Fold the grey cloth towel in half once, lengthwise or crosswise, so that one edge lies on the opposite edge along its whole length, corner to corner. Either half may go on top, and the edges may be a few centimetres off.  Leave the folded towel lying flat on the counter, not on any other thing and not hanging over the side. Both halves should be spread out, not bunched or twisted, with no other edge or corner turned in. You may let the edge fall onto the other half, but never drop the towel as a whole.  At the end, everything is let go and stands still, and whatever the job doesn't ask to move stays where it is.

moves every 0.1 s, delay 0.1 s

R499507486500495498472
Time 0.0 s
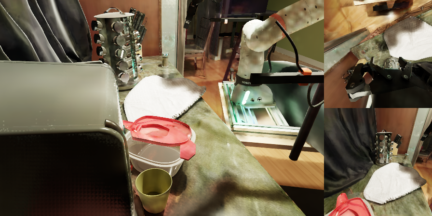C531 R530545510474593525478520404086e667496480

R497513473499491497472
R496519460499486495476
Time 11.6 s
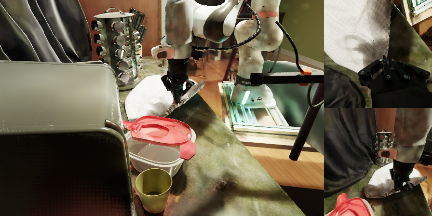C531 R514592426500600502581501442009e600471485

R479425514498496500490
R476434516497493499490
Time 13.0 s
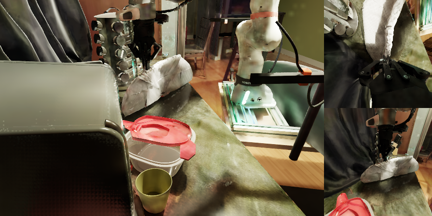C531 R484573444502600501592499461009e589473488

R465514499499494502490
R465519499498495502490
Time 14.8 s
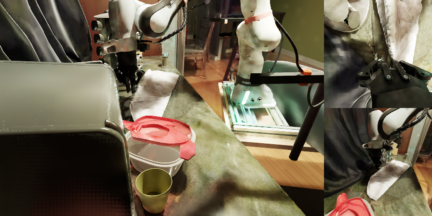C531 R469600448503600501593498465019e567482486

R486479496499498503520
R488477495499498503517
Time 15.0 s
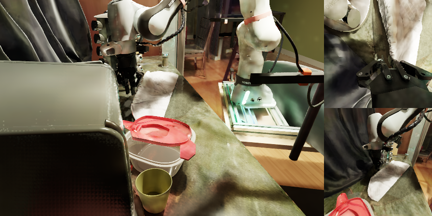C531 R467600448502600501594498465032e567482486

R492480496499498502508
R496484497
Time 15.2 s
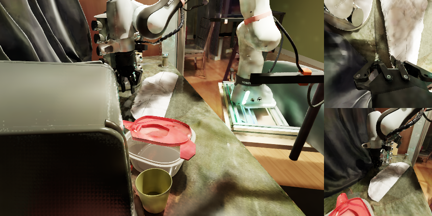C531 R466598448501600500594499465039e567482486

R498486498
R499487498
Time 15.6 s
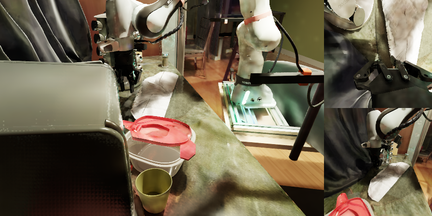C531 R465597448501600500594500466040e567482486

R500491498
R501495498
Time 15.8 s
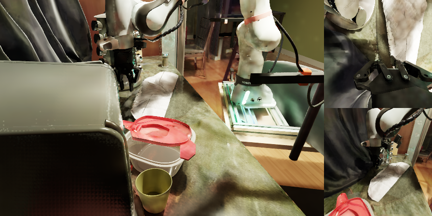C531 R465595448500600500594500466040e568482486

R502499498
R502501497
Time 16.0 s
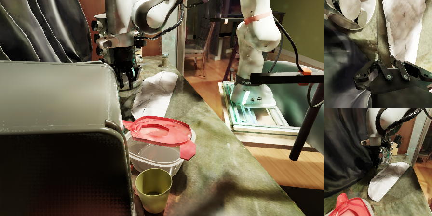C531 R465594448500600501594500467040e568481486

R502502497
R501502498
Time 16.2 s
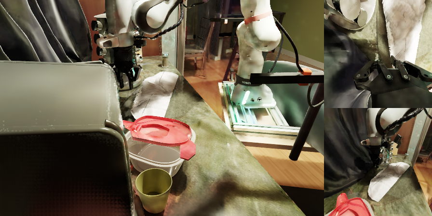C531 R465594447500600500594500466040e568481486

R501502499
R500502500
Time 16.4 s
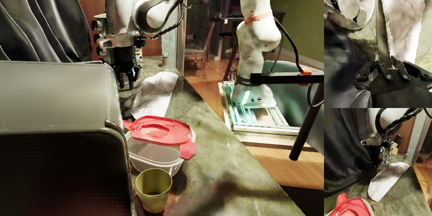C531 R465594447500600500594500466040e568481486

R500502500
R500502501
R500502501
R500502501
R500502501
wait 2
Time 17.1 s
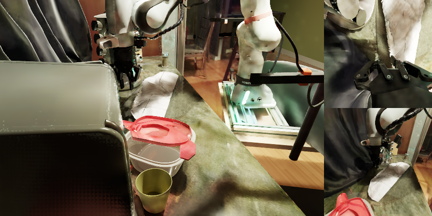C531 R465595447501600500594499466040e568481486

R502478498500500500520
R504455497500500501520
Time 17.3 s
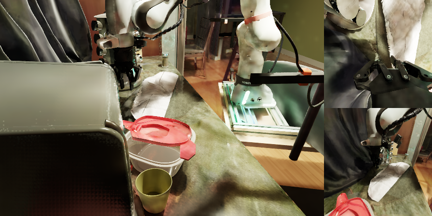C531 R465595447501600500594499466043e568481486

R507433497500500501516
R510418496500500501507
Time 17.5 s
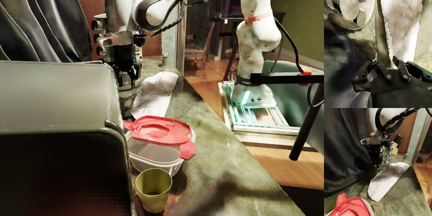C531 R466585446501600500594499466060e572479486

R513413496
R515415496
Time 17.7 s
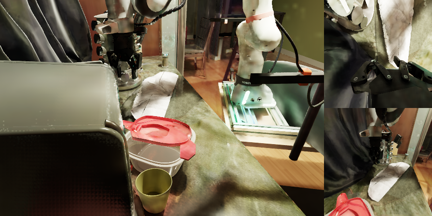C531 R467576446500600500594500466059e576477487

R511441497
R506467498
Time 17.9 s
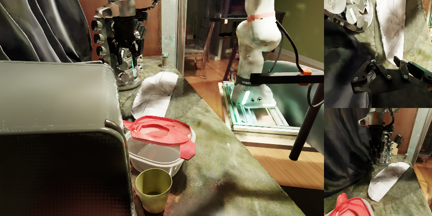C531 R470563445499600499594500466059e581475487

R502488499
hold
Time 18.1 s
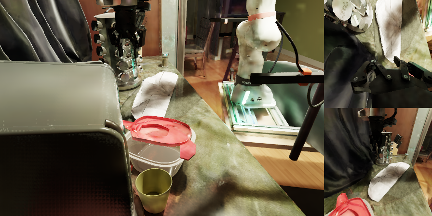C531 R471561445499600500594500466059e582475487

hold
hold
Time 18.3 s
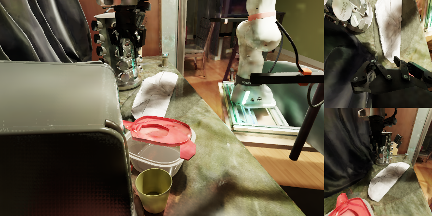C531 R471561445500600500594500466059e582475487

R498499500
R497498500
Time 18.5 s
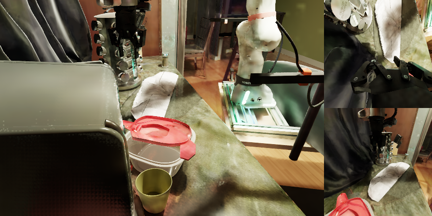C531 R471562445500600500594500467059e582475487

R497498501
R497498501
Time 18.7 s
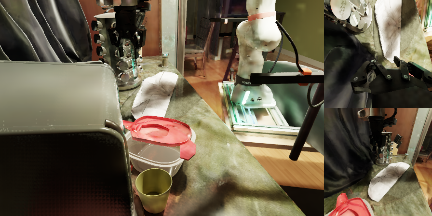C531 R471561445500600500594500467059e582475487

R498499501
hold
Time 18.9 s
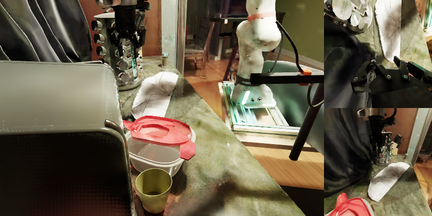C531 R470561445500600499594500466059e581475487

hold
hold
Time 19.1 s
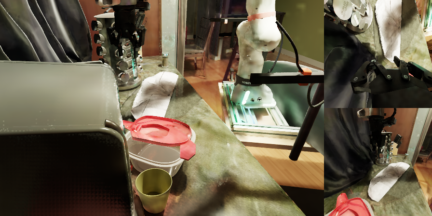C531 R470561445500600499594500466059e581475487

hold
hold
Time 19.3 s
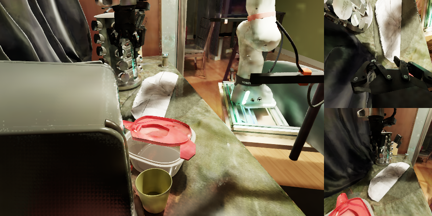C531 R470561445500600499594500466059e581475487

hold
hold
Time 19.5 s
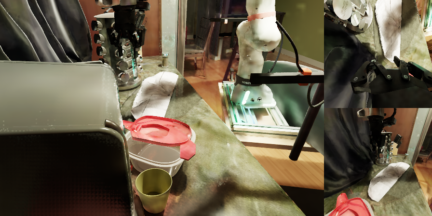C531 R470561445500600499594500466059e581475487

hold
hold
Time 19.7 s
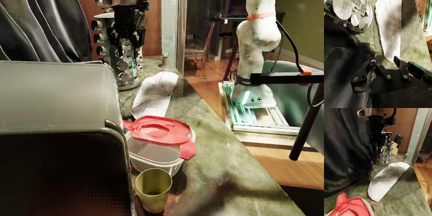C531 R470561445500600499594500466059e581475487

hold
hold
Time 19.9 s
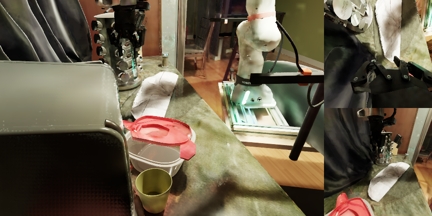C531 R470561445500600499594500466059e581475487

hold
hold
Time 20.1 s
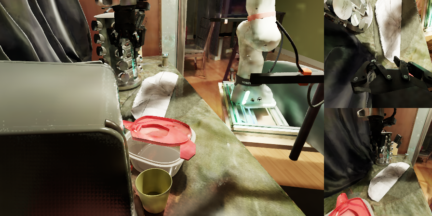C531 R470561445500600499594500466059e581475487

done
